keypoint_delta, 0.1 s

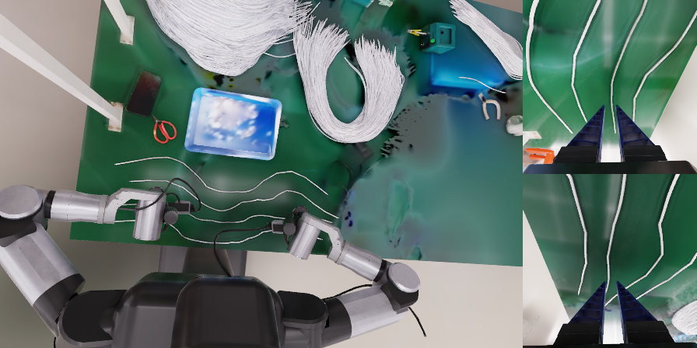R 365 1074 -139, 20 98 2, -8 0 100, 22. L -158 1073 -77, -5 100 1, -7 0 -100, 23. Camera 1126, 20 98 3, 98 -20 0

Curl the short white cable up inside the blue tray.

R500501498500500503501500494 L500500500500500505499500496
